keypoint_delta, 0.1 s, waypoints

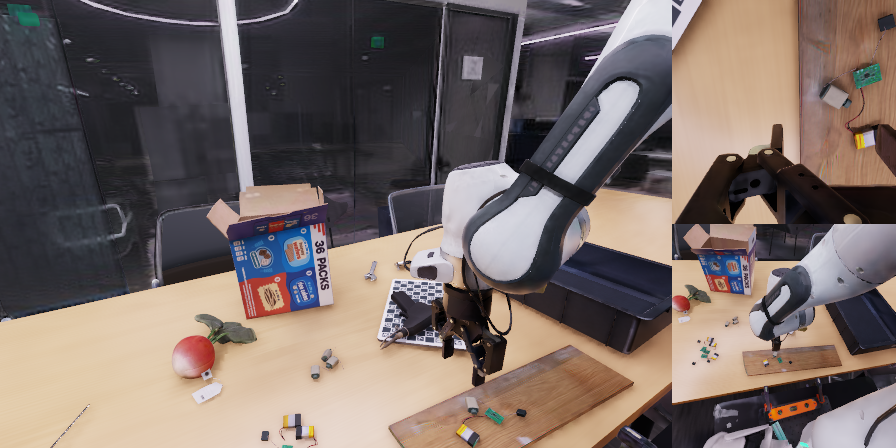R 207 420 452, 4 100 -3, 37 -4 -93, 71. Camera 506, -1 32 95, 100 2 0

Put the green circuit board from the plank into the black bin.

R512493473479496507506503510
